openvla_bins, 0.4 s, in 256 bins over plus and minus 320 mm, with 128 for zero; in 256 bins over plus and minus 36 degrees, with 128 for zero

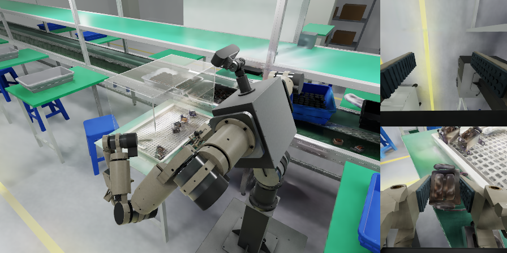R -15 128 1383, -73 68 3, -44 -51 74, 35. L -300 319 1008, 2 84 55, 58 -46 68, 75. Camera 923, 0 -83 -56

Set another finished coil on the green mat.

128 131 130 128 128 128 0 128 128 128 128 128 128 254
